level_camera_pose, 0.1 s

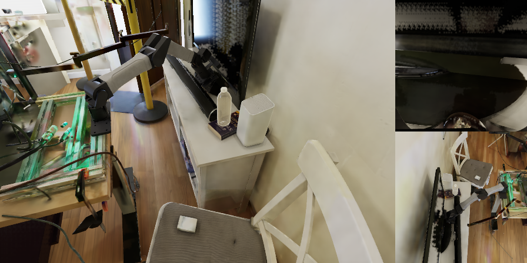R 47 653 1095, 47 80 37, 46 14 -88, 60. Camera 978, 0 68 73, 100 0 0
R512663524547580537546514412060

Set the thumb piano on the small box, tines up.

R514657525550578538546514412018
